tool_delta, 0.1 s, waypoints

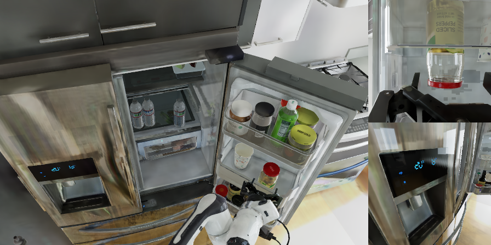R 321 991 592, 47 33 82, -87 0 50, 88. Camera 1235, 0 73 69, 100 0 0

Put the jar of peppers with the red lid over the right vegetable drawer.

R502500546499501500500
